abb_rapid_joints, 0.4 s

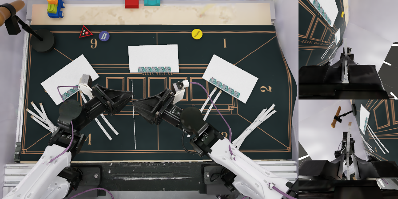R joints 43 86 38 35 -13 106, 268 48 209, 54 81 -22, -39 0 -92, 31. L joints -19 74 27 31 27 -99, 305 82 192, 63 -72 -28, 40 0 91, 8. Camera 209 17 813, 12 -1 -99, -1 -100 1
T_ROB_R: MoveAbsJ [43.3,85.5,37.5,34.8,-12.7,105.9], vmax, fine, tool0;
T_ROB_R: g_MoveTo 30.9;
T_ROB_L: MoveAbsJ [-19.3,74.3,26.6,30.9,27.0,-98.6], vmax, fine, tool0;
T_ROB_L: g_MoveTo 8.4;

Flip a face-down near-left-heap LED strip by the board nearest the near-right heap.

T_ROB_R: MoveAbsJ [43.3,85.6,37.7,35.0,-12.6,105.9], vmax, fine, tool0;
T_ROB_R: g_MoveTo 10.8;
T_ROB_L: MoveAbsJ [-19.3,74.3,26.6,30.7,26.9,-98.7], vmax, fine, tool0;
T_ROB_L: g_MoveTo 0.8;
